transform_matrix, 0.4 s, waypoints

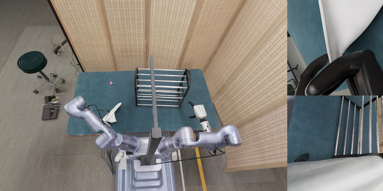R 285 -349 232, 40 57 -72, 84 10 54, 105, tips -16 70 138, -19 160 139, -24 80 84, -36 82 69, -52 83 59. L 239 371 58, 49 52 -70, -51 -47 -72, 20, tips 16 96 109, 38 114 136, 33 81 83, 46 84 68, 62 83 58. Camera -193 31 1306, 49 -1 -87, 0 -100 1
right matrix: -0.376 0.836 0.398 0.285 0.819 0.099 0.565 -0.349 0.434 0.539 -0.722 0.232; gripper: 0.105; thumb: -0.016 0.070 0.138; index: -0.019 0.160 0.139; middle: -0.024 0.080 0.084; ring: -0.036 0.082 0.069; little: -0.052 0.083 0.059
left matrix: 0.702 -0.515 0.493 0.239 -0.711 -0.473 0.520 0.371 -0.034 -0.715 -0.698 0.058; gripper: 0.020; thumb: 0.016 0.096 0.109; index: 0.038 0.114 0.136; middle: 0.033 0.081 0.083; ring: 0.046 0.084 0.068; little: 0.062 0.083 0.058

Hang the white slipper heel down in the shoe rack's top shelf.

right gripper: 0.104
left matrix: 0.708 -0.516 0.483 0.240 -0.706 -0.492 0.509 0.371 -0.025 -0.701 -0.712 0.084; gripper: 0.000; thumb: 0.016 0.096 0.108
